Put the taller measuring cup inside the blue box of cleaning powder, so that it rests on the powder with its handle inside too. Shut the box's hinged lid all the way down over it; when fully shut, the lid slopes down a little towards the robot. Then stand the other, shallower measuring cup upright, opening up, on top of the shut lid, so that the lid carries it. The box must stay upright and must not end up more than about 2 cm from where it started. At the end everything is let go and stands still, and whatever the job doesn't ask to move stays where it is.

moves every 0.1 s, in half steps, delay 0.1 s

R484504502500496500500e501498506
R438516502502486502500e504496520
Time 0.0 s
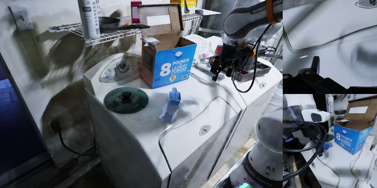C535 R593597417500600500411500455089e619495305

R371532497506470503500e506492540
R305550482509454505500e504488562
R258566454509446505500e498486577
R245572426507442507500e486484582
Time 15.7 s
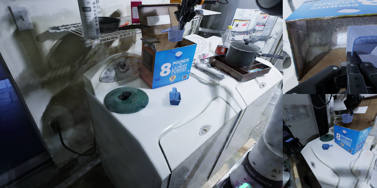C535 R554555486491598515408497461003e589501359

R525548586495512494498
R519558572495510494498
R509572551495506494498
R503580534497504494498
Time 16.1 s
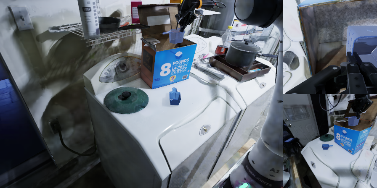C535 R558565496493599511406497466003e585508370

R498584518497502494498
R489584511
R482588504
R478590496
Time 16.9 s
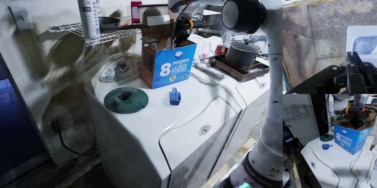C535 R553592496495600508406498465003e581512374

R485570488504504502498
R489562489504504502498
R491548493506504499498
R491540495506504499498
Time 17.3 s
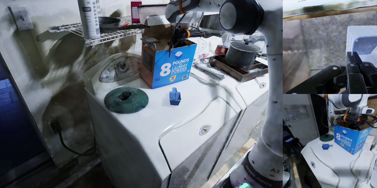C535 R552601495495600508406498465003e579513374

R491532495506504499498
R491526495506504501498
R493524495506504501498
R493522495506504499498
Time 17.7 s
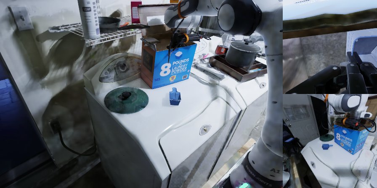C535 R551605495495600508406498466003e579513375

R493520495506504499498
R494520497506502499498
R494518497506502499498
R494512497506504499498
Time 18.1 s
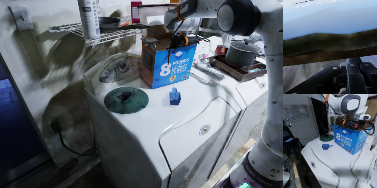C535 R551608495495600508406498466003e579514375

R494508497506504499498
R496504498506504501498
R496502498506504501498
R496502498506504499498
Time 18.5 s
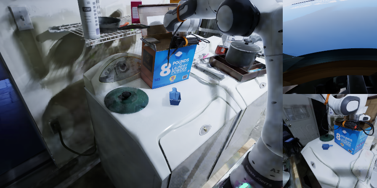C535 R551609495495600508406498466003e578514375

R497500494
R499500492
R501502492
R503502492
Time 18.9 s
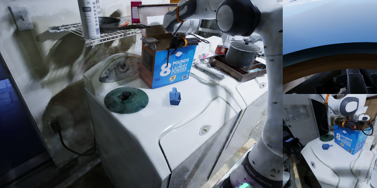C535 R550609495495599511406498467003e578513374

R503502494
R503502494
R501502494
R502502496
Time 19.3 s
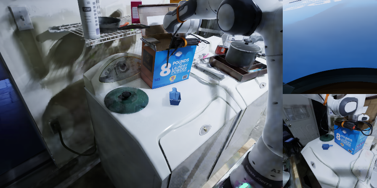C535 R550609495495599511405498468003e578513374

R504502496498498498523
R504502496498498498523
R504502498498498498521
R502494504500498500512
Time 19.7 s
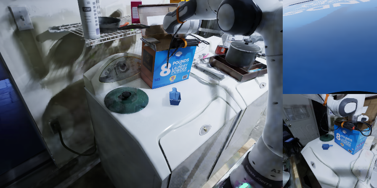C535 R550611493496599510406499467024e578513373

R501488508
R501488508
R501488508
R501490508
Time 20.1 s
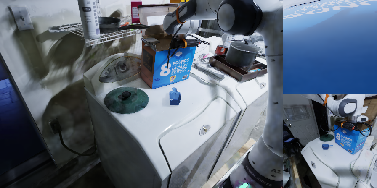C535 R550610493495599510406499467025e578513373

R501492506
R503496506
hold
hold
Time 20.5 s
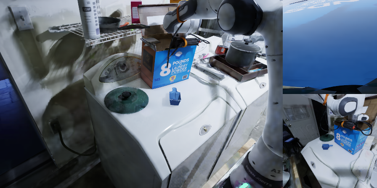C535 R550609494495599511406499467025e578513373

R500468500
R498434500
R496390500
R498358498
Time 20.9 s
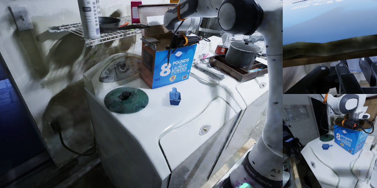C535 R550600495495599510406499465025e580511372

R498342498500498500500
R500338498
R492344503502496500500
R487350507504494500500
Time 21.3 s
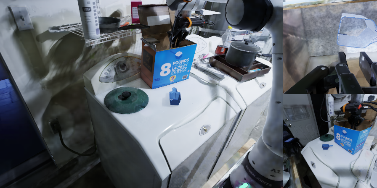C535 R550574494494599510407498463025e582509370

R477362510504492498500
R471370515504490498500
R476416517504492498500
R480462522504496498500
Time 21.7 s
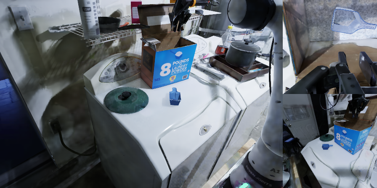C535 R548553493493599512409499460025e583509370

R484502524
R486520522
R488522519
R488516515
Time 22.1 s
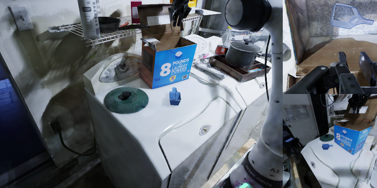C535 R548554494494599512409500459025e582510372

R489510513
R491504509
R494498505
R496496500
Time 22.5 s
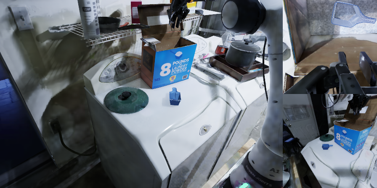C535 R547555496495599512409501459025e581512374

R498496496
R498498496
R497500494
R497502494
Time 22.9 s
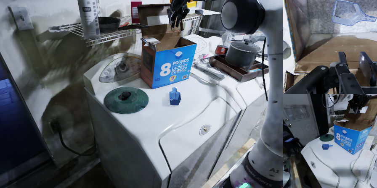C535 R547555496495599513409501459025e581512374

R497500494
R500500496
R500500496
hold
hold
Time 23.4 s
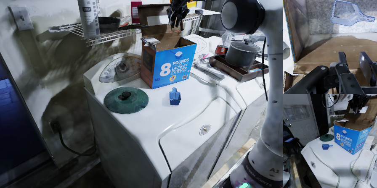C535 R546555496494599512409500459025e581512374

R492470501513498507475
R483438506526496513475
R473408511540494520477
R468394505547492523487
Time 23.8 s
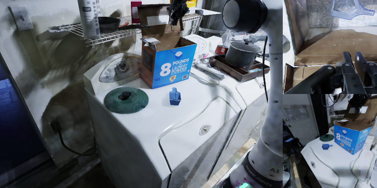C535 R545548499490597522409500458003e582509371

R462392504549492523500
R460398504549492523500
R454404523548492521500
R448410540548494521500
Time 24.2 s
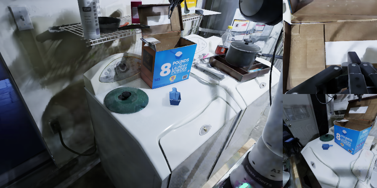C535 R538530503478587545410499456000e586503362

R445432556542496518500
R444452566534496517500
R449468570529498513500
R450492582523498508500
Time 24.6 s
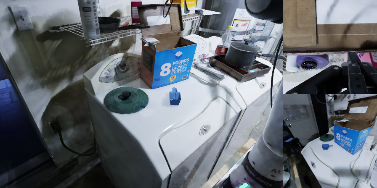C535 R531520510469575558411498455000e586503362

R449510594519500504500
R457514587514500501500
R455524593512500499500
R453528595512498499500
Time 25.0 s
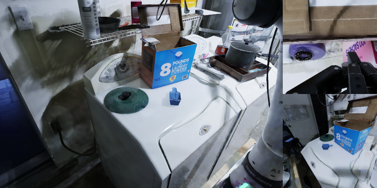C535 R525523520467571562411498455000e581509369

R460520582510498499500
R469536566508498497500
R475550549504498496500
R486558522500498496500
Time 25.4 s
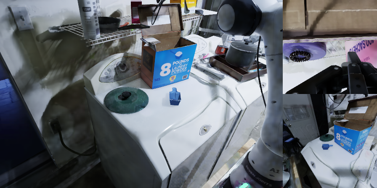C535 R521530527468571562411499455000e578515376

R496558500498498496500
R510536479
R520516458
R529496435
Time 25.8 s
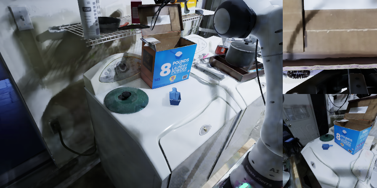C535 R522535528468572562411499455000e578515376

R535490414500496496500
R546490399495496494500
R553494388495498490500
R543504407495498490500
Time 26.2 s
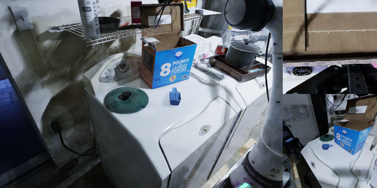C535 R526531519468573561411498455000e582507368

R545514405493498491500
R546520403493500491500
R543524409493500491500
R547534405489500491500
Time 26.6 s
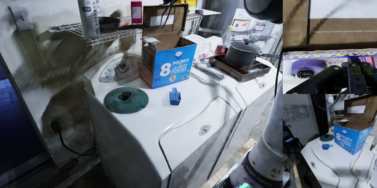C535 R532531507469575558411500454000e588500357

R548542401487502491500
R545544409487502493500
R545556407485502491500
R545564405485500489500
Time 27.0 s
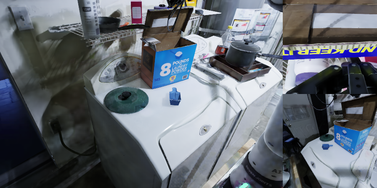C535 R538535497471579554411499454000e593496349

R540562416485500489500
R538570420485502489500
R534576424483502490500
R529572435485502489500
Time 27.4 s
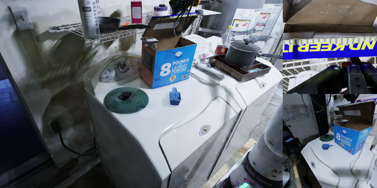C535 R542544488475584547411499454000e597494345

R526580441483502490500
R523588447481502488500
R520580456483502488500
R515578466485502488500
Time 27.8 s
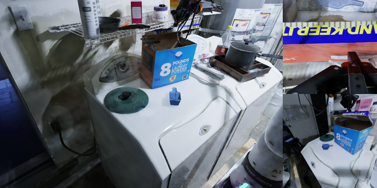C535 R545555482478589539412499453000e598494343

R512572477487502489500
R509568485489502489500
R507556493491502491500
R506550497493502491500
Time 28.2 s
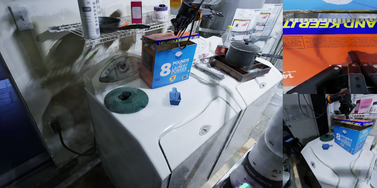C535 R545563479480592534412498453000e598494344

R504542500495502492500
R504536500495502492500
R504534502495502494500
R504532502495502494500
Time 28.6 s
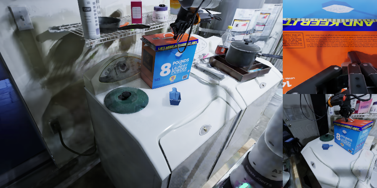C535 R545568479482593532412499453000e596495346

R504530502495502494500
R504530502495502494500
R504526502497502494500
R502520502
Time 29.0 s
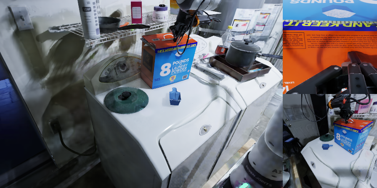C535 R545570479483594531412499453000e596495346

R502518502
R502518502
R502518502
R502518502
R502518502
R502518502
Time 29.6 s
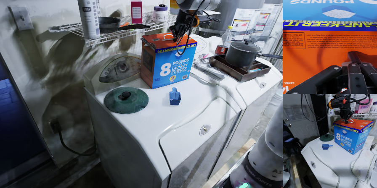C535 R545570479483594531411499454000e596495347

R502516502
R502516502
R502516502
R502516502
R502516502
R502516502
R502492480
R502468458498502496500
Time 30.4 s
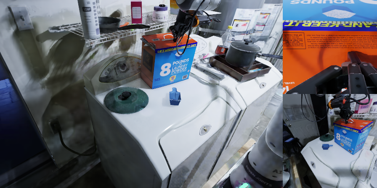C535 R545570479484594531411500454000e596495346

R500470426492510497540
R500472401490518499540
R501474391490522499540
R503496391490524501540
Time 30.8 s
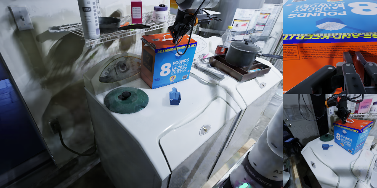C535 R544569468489596525408500462025e598494342

R505516395488524501540
R508534399488526501540
R509524427492518501540
R505530435494518501536
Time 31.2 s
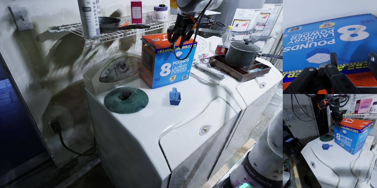C535 R544576456493598519404498473062e602493337

R506536437494518501527
R503548433494522499518
R503532447496516500509
R501536450498516500500
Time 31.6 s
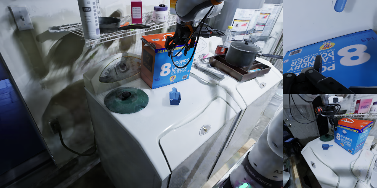C535 R545584449496599514402499482085e602492336

R499540452498516502500
R499550448498518502500
R498534462502514504500
R496538462502514504500
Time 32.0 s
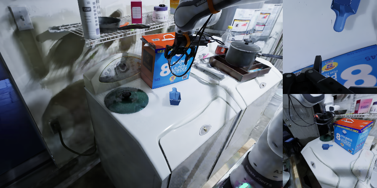C535 R545594442499600509401500490085e602492336

R496542460500516504500
R495554454498518502500
R495538466500514504500
R493542467500514504500
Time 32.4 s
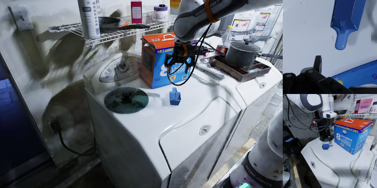C535 R546603435501600505400501498085e602492336

R491544469500516504500
R489548469498516504500
R487546471498516504500
R484528484500512504500
